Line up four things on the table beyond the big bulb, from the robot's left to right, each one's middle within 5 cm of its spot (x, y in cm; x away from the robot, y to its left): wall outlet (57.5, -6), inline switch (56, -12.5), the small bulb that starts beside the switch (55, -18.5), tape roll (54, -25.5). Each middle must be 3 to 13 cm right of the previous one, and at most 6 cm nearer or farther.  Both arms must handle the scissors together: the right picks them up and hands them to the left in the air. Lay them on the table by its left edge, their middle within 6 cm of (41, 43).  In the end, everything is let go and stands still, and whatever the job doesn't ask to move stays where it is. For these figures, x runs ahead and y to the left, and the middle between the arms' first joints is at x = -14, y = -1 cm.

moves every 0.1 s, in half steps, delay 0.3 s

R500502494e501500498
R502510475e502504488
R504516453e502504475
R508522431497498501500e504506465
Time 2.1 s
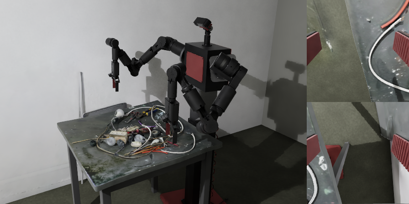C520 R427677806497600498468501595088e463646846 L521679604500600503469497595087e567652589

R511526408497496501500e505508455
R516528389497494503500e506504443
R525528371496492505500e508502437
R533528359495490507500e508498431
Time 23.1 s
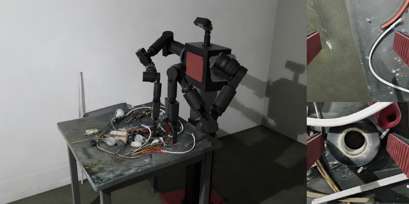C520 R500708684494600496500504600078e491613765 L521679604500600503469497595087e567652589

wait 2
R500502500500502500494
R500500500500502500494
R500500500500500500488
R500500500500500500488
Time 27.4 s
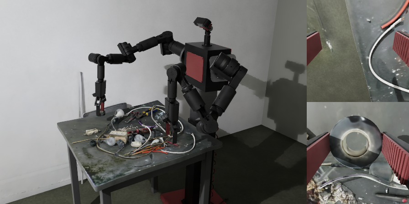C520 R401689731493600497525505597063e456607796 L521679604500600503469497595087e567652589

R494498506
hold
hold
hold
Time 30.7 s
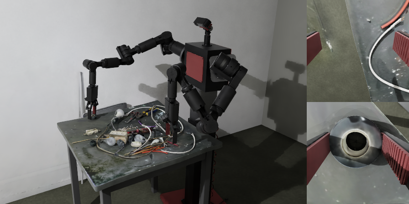C520 R391705743492600498530504595063e454613802 L521679604500600503469497595087e567652589

R499504502
hold
hold
hold
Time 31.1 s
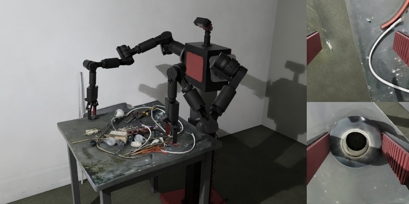C520 R391705743492600498530504595063e454613802 L521679604500600503469497595087e567652589

hold
R498500499500500500514
R500500500500500500513
R500500500500500500511
hold
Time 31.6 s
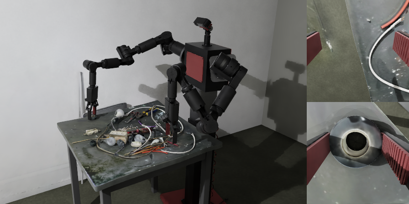C520 R391706743492600498530504595064e454613802 L521679604500600503469497595087e567652589

hold
hold
hold
R500488500
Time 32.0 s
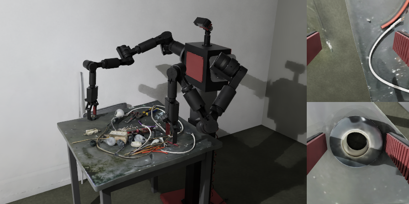C520 R391706743492600498530504595074e454613802 L521679604500600503469497595087e567652589

R501476498
R498470499
R498470499
R500470500
R500470500
R498470499
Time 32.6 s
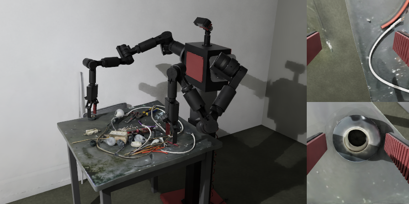C520 R391702743492600498529504596074e454611802 L521679604500600503469497595087e567652589

R498472499
R501476498
R501478498
R500486500
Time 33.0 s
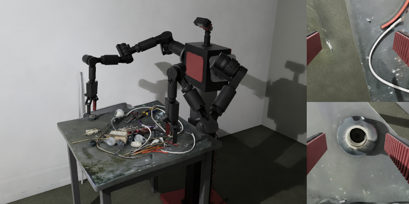C520 R391696743492600498529504596074e453609803 L521679604500600503469497595087e567652589

R500496500
hold
hold
hold
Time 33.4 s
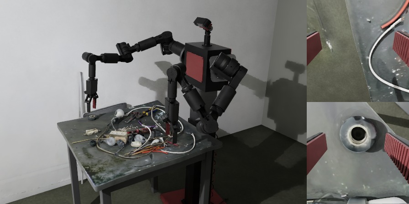C520 R391692743492600498529504596074e453608802 L521679604500600503469497595087e567652589

R513500475500496500500e505496485
R554502407499484504500e522494455
R613500326495468509500e542492424
R673496269492452512500e564488398
R725490249492442516500e586480382
R644490352496464511500e557484429
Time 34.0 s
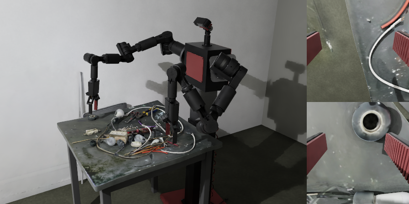C520 R402692725489599496519506598074e457606794 L521679604500600503469497595087e567652589

R660486366495462513500e564480434
R717486344493454519500e588474419
R752486346491446518500e602470417
R702490398494456517500e585474441
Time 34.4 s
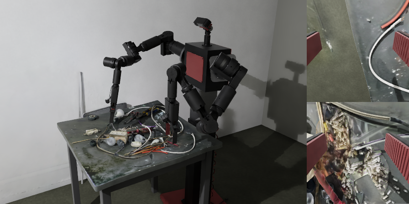C520 R435691690484598488490511599074e470604778 L521679604500600503469497595087e567652589

R621494445496474511500e554484466
R550498479499488504500e524494487
R508500496
hold
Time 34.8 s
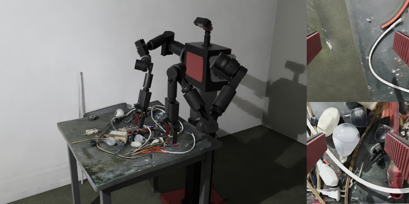C520 R480689663478595476457513590074e486599765 L521679604500600503469497595087e567652589

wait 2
R497510497500498500494
R494522494500494500494
R494526494500492500495
R494526494500494500500
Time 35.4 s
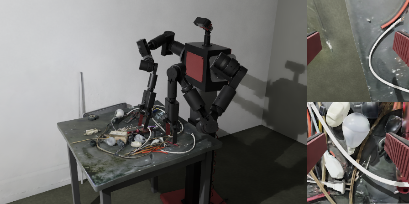C520 R481689662478594475456513589074e488599763 L521679604500600503469497595087e567652589

R494524494500496500500
R496520494500494500500
R495518496
R495518496500496500500
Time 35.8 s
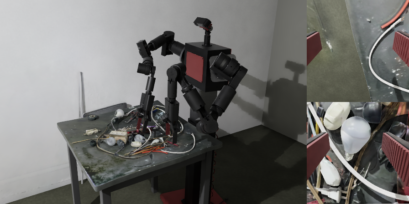C520 R479694661479594474452513587068e489600763 L521679604500600503469497595087e567652589

R497516497
R499514497500496500500
R499512496
R499506497
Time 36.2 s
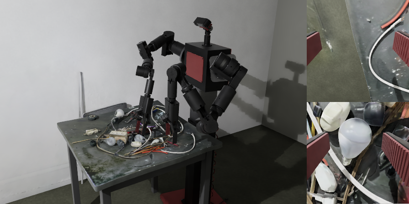C520 R477698660479594474448512585068e490602763 L521679604500600503469497595087e567652589

R499506497
R499508497
R499510497
R499508497
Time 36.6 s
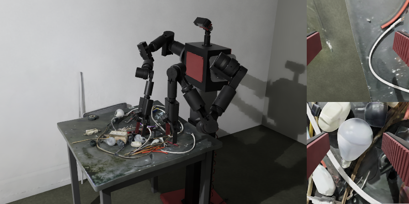C520 R477699659480594473447512584068e491603763 L521679604500600503469497595087e567652589

R501506498
R500506500
R498506499
R499506497
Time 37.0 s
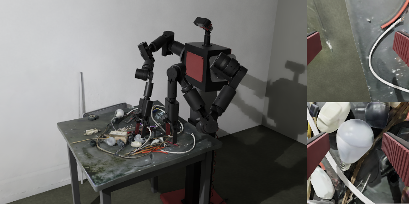C520 R477701659480594473447512584068e492603762 L521679604500600503469497595087e567652589

R501506498
R501506498
R498504499
R500504500
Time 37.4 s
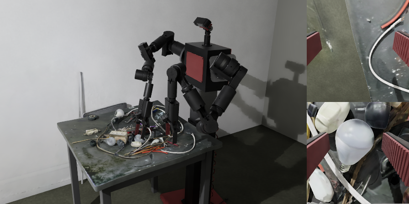C520 R477702658480594473447512584068e492604762 L521679604500600503469497595087e567652589

R501504498
R499506497
R499506497
R500504500
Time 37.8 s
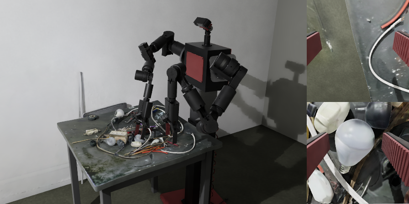C520 R476703658480594473447512584068e493604762 L521679604500600503469497595087e567652589

R500504500
R498504499
hold
hold
